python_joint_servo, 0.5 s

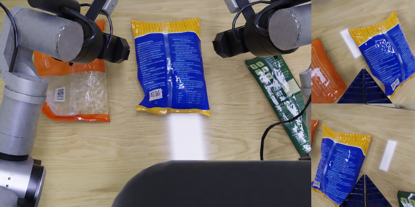R joints -35 -18 4 -87 -40 89 -94, 448 -128 75, 27 41 -87, 38 -87 -30, 4. L joints -32 18 -7 -90 39 88 89, 436 97 76, 25 -41 -87, -39 -87 30, 3. Camera 142 22 870, 20 0 -98, -1 -100 0
right.servo_j([-0.603, -0.322, 0.063, -1.516, -0.699, 1.553, -1.636])
right.gripper.move(0.004)
left.servo_j([-0.562, 0.308, -0.121, -1.575, 0.679, 1.532, 1.556])
left.gripper.move(0.003)

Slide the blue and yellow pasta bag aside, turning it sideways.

right.servo_j([-0.557, -0.306, 0.078, -1.455, -0.686, 1.470, -1.691])
right.gripper.move(0.003)
left.servo_j([-0.506, 0.321, -0.163, -1.576, 0.689, 1.465, 1.559])
